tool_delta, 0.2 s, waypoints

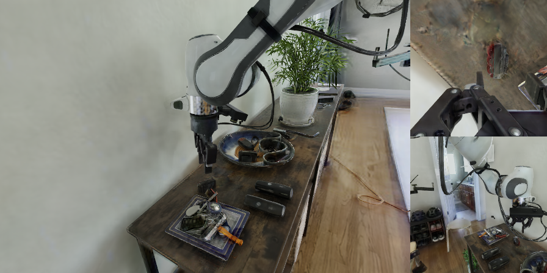R -28 347 531, -6 100 -3, 31 -1 -95, 54. Camera 437, -4 43 90, 100 8 0

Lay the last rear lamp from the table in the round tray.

R497498501500500501500
